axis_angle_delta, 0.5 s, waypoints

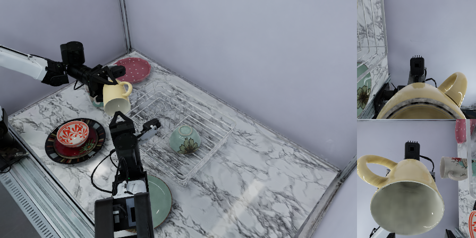R 269 -7 243, 48 87 2, 1 2 -100, 43. L 330 93 255, 16 -98 -7, 4 -6 100, 69. Camera -30 -529 865, 50 46 -73, 68 -73 0

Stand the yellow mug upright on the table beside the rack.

right position: 0.4 0.9 -0.1; rotation: 0.12 -0.14 -0.98 0.5; gripper: 4.2
left position: -0.5 1.1 2.5; rotation: -0.76 -0.60 0.25 5.2; gripper: 2.8
